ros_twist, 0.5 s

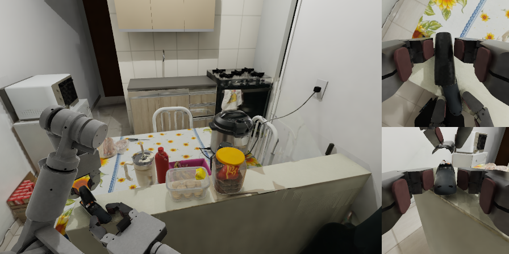R 514 351 22, 54 82 -17, 83 -55 -4, 40. L 588 442 73, 32 27 -91, 64 -77 0, 40. Base. Camera 52 0 668, 88 0 -48, 0 -100 0

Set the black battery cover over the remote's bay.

right_twist: {linear: {x: 0.000, y: 0.000, z: 0.000}, angular: {x: 0.00, y: 0.00, z: 0.00}}
right_gripper: {position: 0.039}
left_twist: {linear: {x: -0.005, y: 0.027, z: -0.032}, angular: {x: 0.05, y: -0.03, z: 0.54}}
left_gripper: {position: 0.039}
cmd_vel: {linear: {x: 0.000, y: 0.000}, angular: {z: -0.002}}
